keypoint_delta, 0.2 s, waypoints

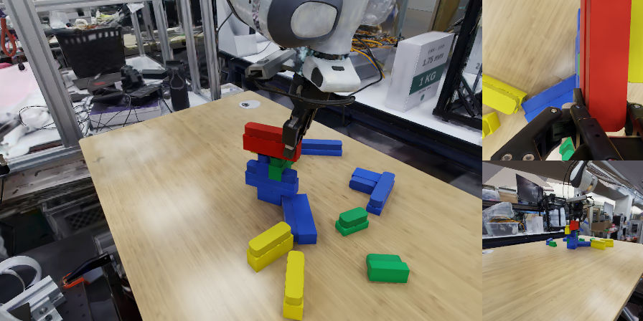R 88 331 541, -20 97 10, 49 1 87, 32. Camera 494, -4 55 83, 100 6 0

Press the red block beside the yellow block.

R499509503509501512495500487
